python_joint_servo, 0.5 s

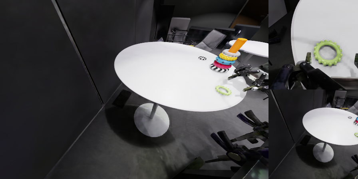R joints -28 27 -10 -134 64 114 17, 411 -105 48, 26 78 -57, 95 -32 1, 80. Camera 351 492 328, 62 -30 -73, -43 -90 1
arm.servo_j([-0.496, 0.467, -0.166, -2.347, 1.115, 1.983, 0.300])
arm.gripper.move(0.080)

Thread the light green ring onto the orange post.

arm.servo_j([-0.473, 0.538, -0.118, -2.336, 1.194, 2.036, 0.259])
